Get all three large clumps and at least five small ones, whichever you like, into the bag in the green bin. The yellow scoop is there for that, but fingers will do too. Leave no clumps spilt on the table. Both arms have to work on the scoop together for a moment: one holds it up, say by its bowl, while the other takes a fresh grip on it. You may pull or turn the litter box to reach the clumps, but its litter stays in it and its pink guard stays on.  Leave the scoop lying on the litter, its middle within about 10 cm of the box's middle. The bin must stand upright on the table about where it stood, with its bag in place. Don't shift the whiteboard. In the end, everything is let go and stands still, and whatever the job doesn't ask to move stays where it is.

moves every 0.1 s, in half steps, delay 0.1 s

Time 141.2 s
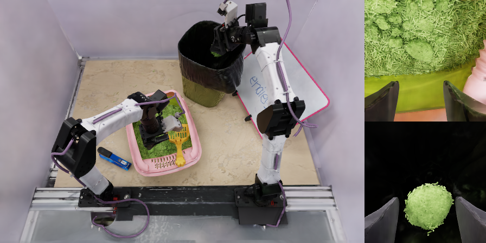C561 R533658424437550560569500572058 L467714341513599493529489405050

R491488494503492503500
R493490494501494502500
R495490495
R500482482
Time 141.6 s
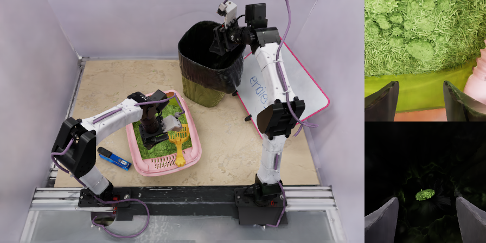C561 R532658424435549559568501574059 L466714341513599493529489405050

R507474473
R510472465
R514468460
R515464456
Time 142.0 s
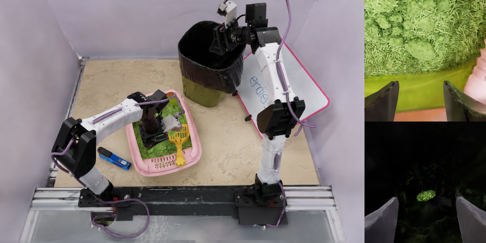C561 R532658424434548558567501575059 L466714341513599493529489405050

R513462456
R512464458
R512470460
R511474462
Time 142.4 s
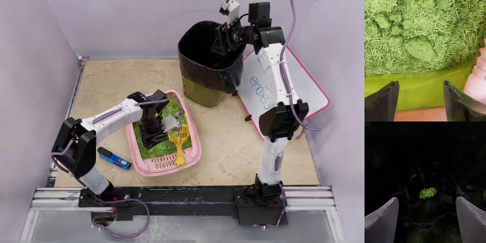C561 R533654421434548558566500575059 L466714341512599493529489405050

R513478464
R510480467
R509482471
R508484475
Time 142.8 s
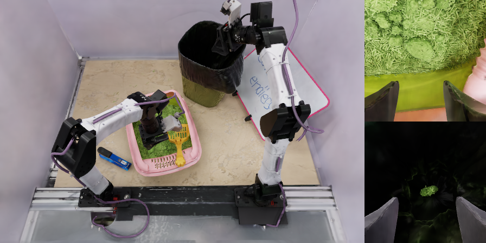C561 R533653419434548558566501575059 L466714341512599493529489405050

R508486475
R508486475
R507486479
R503486486
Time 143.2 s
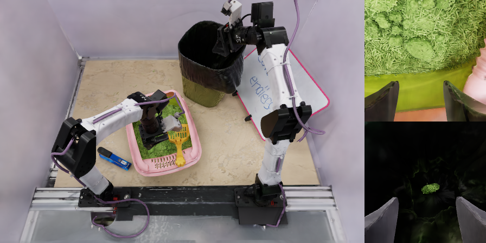C561 R534652417434548558567501575059 L466714341512599493529489405050

R501494494
R500506502
R501508504
R501506504
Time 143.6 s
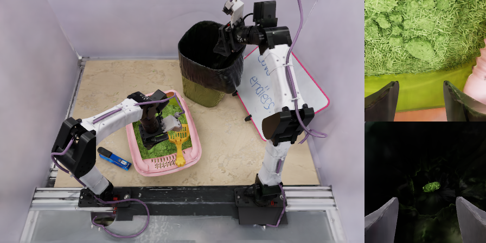C561 R534650415434548558567501575059 L466714341512599493529489405050

R499506504
R499506506
R501506506
R501506504
R501506504
R501506504
R501506504 L501514496
R499506504 L499530494
R499506504 L499544494500502500500
R499504504 L498556491
R501504504 L499570494
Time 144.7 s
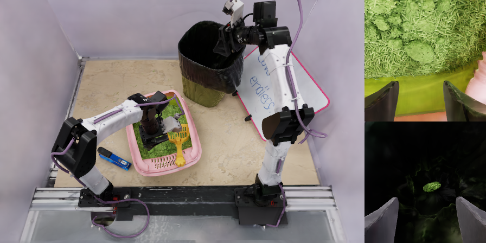C561 R534651415434548558567501575059 L466715341513599493529489405050

R499504504 L501582496
R499504504 L501580496
R499504504 L502568499
R501504504 L505546503
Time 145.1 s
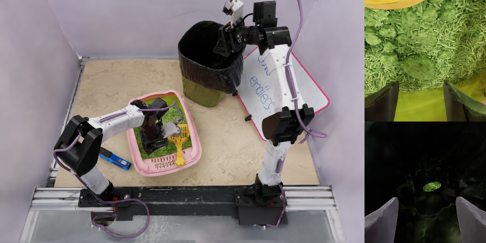C561 R534651415434548558567501575059 L465725339512599492529489405050

R501502504 L504534501
R499502504 L499526496
L496524491
R500496502 L495522488
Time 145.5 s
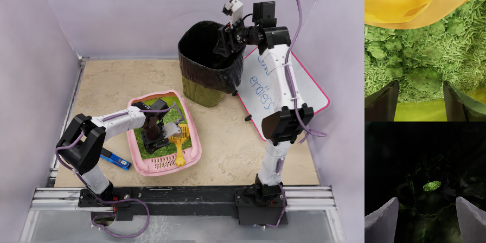C561 R534652415435549558567501575059 L467727341514599494529490405050

R500494500 L493524488
R500496500 L493520488
R500496500 L496512493
R500496500 L497508495498502501460
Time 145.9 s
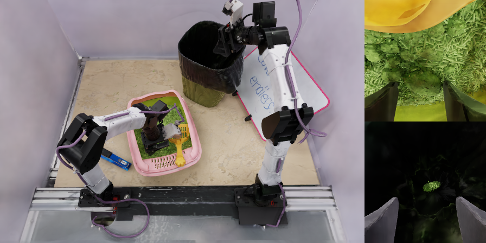C561 R534652416435549558567501574059 L466729340513599493529490405050

R500496500 L497508495498502501460
L498508489496500499460
R500496498 L499506485494500499477
R500496498 L499504485494500499477
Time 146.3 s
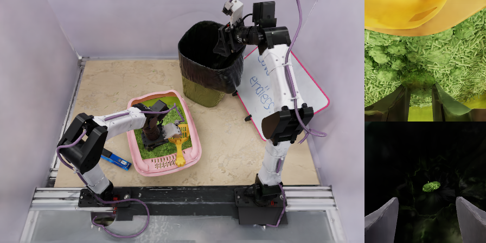C561 R534652416435549558567501574059 L466729342513599496529493404024

L499502485494500499477
L499472485494500499490
L499442485494500499490
L525422506501498486490
L553404529509498473490
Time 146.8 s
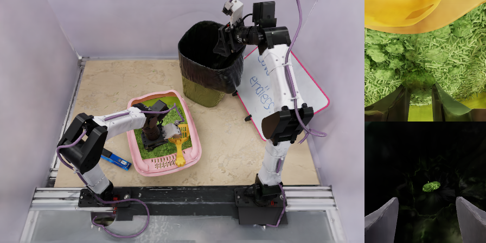C561 R534652416435549558567501574059 L466728341512599493529490405024

L584394560523496458490
L599388576531494450490
L601390576534494446490
L606388581534494444490
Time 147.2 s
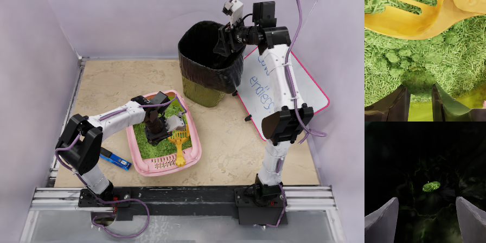C561 R534652416435549558567501574059 L474719346524597497528490404024

L609384584537494443490
L588398571530494454490
L588396571532494452490
L565414553525494463490
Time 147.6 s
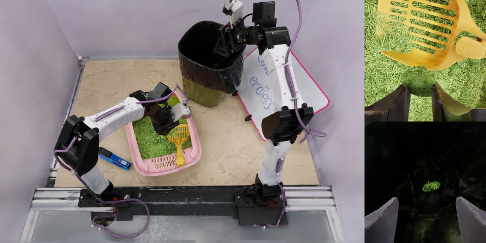C561 R534652416435549558567501574059 L485711354542591507529494404023

L551422543522496470490
L539430534520496476490
L530434530517498480490
L526438527517498481490
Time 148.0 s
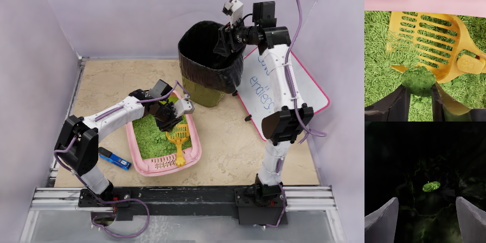C561 R534652416435549558567501574059 L489709356548587510530495405023

L524438527516498483490
L523442524516498485490
L517454516513498489490
L508476508506500493490
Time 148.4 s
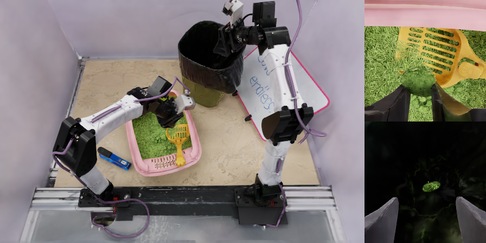C561 R534652416435549558567501574059 L491703359553584516530499405023

hold
L499510498
L499510498
L496510499
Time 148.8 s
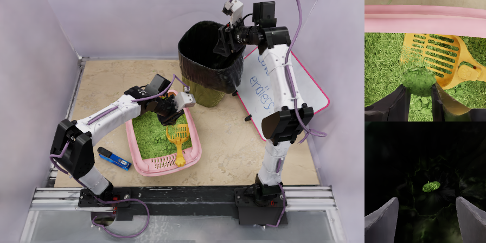C561 R534652416435549558567501574059 L492700360555582518530500405023

L496510499
L496510499
L499510498
L499510498
L499510498
L498508500
L499504498
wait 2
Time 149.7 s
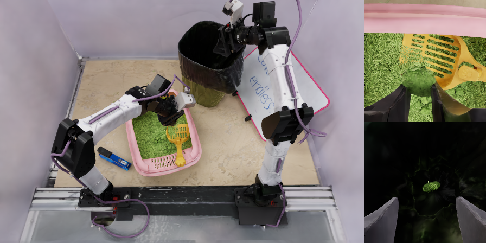C561 R534652416435549558567501574059 L492701360555582517530499405023

hold
L507528506
L514556512
L516560512
L514578510
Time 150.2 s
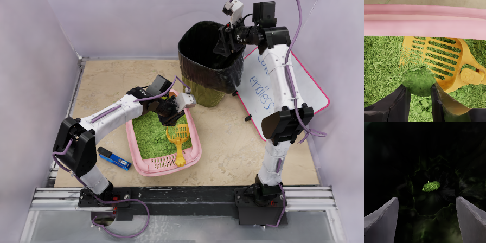C561 R534652416435549558567501574059 L493704360554583516530499405023

L516578510
L516576510507500498490
L514576510507500498490
L510554509507498498490
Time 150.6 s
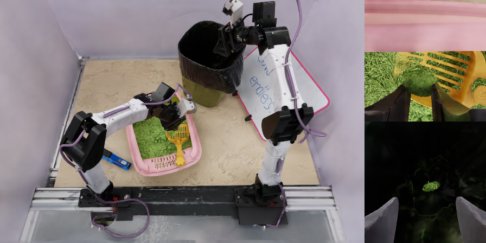C561 R534652416435549558567501574059 L494715361553583515530498405023

L510536511507498498490
L508516510507498498490
L505510505507498498490
L500512500504498499514
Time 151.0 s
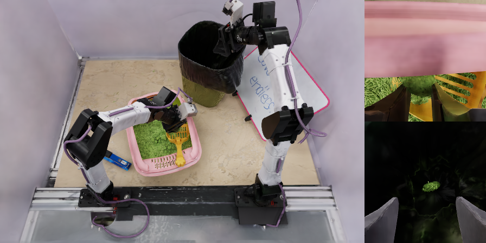C561 R534652416435549558567501574059 L495721362554583516530499405023

L499512498502498500509
L499510498502498500509
L498508500
L499508498
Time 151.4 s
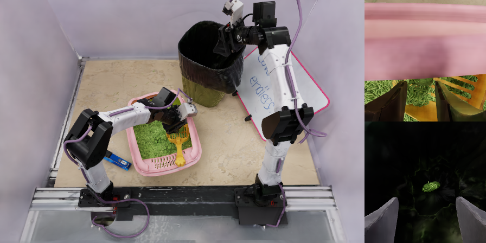C561 R534651416435549558567501574059 L495722362555582516530499404032

L499504498
L494474499
L490448500
L462430487496496516494
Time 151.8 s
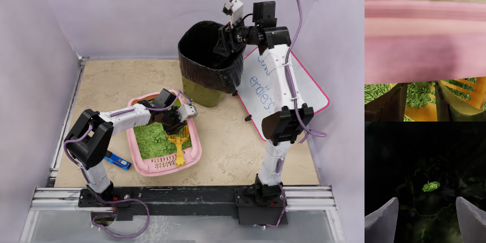C561 R534651416435549558567501574059 L495723361554583516530499405032

L440412477493496527494
L419404468491494537495
L404412456485494546500
L390426444481494553500
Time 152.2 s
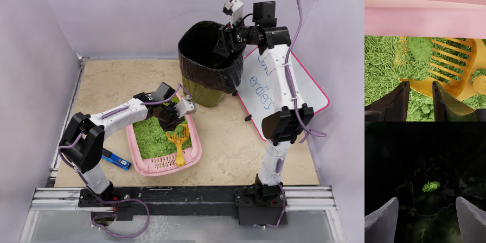C561 R534651416435549558567501574059 L491714360548587516532500405026

L385432439478494556500
L408450447483498543500
L434464459489500528500
L458476471492502517500
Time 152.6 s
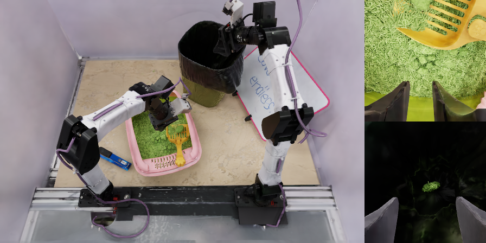C561 R534651416435549558567501574059 L479705355526596510536500407026

L475478484496502509500
L484476490
L489476495
L493478496
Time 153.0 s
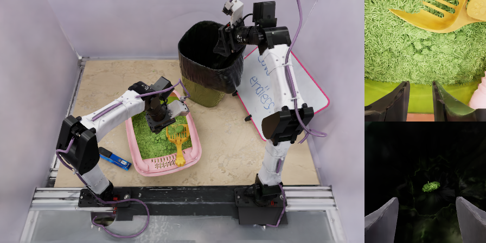C561 R534651416435549558567501574059 L475704352521598507537499407026

L495484497
L496492499
hold
hold
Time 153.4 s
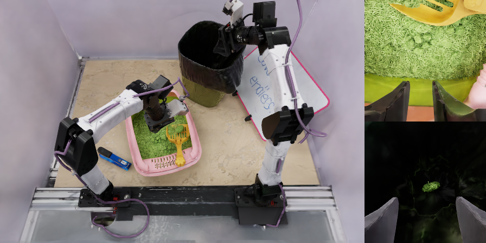C561 R534651416435549558567501574059 L474702351520598507535499406026

hold
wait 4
L485528501499494504504
L471554501496486509500
L461570499495480513500
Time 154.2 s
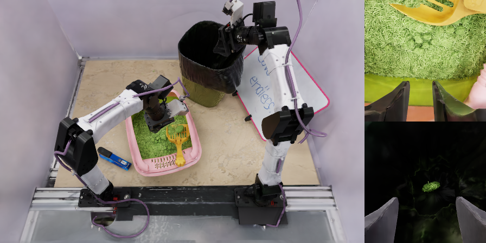C561 R534651416435549558567501574059 L474703352520598507535500406028

L459586498492476515500
L468594503494474515500
L477598503492474515500
L485602503493480511500
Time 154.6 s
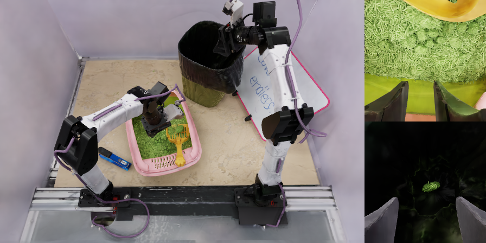C561 R534651416435549558567501574059 L469712351513599506543500410029

L489602502496484507500
L492584500499490504500
L496568501499492504500
L497548503500494502500
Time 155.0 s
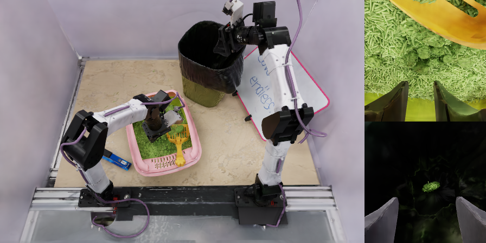C561 R534651416435548558567501574059 L468723351510599505547500412029

L496538501498494501500
L491530494495494503500
L488528489493494504500
L494528492492494506500
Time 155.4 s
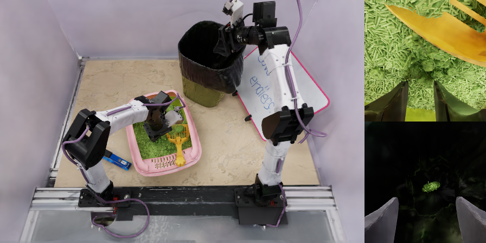C561 R534651416435548558567501574059 L469726353511599508547502412029

L499528494492494506500
L501524496493494504500
L502512499495496503500
L502506500
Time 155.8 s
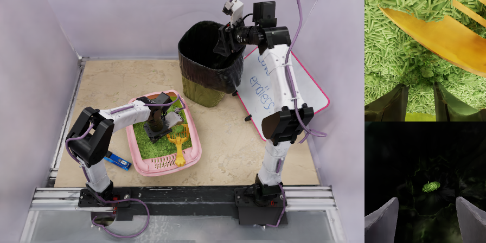C561 R534651416435548558567501574059 L469729352509599505549500413029

L504506501
L504506499
L504504501
L502504499500498500471
L500504500500498500471
L501506496498500500481
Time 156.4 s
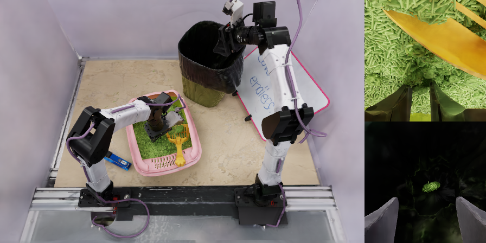C561 R534651416435548558567501574059 L469729353508599506550501413017

L499506496498500500488
L501476496498500500488
L501444496498500500488
L526428502502506490490
